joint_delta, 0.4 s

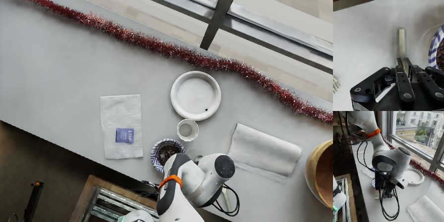R joints -7 2 -14 -155 1 143 -5, 310 -123 23, -25 9 -96, 28 96 2, 10. Camera 424 49 1065, 8 2 -100, 37 -93 1

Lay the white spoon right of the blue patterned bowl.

R491512510515486496517490
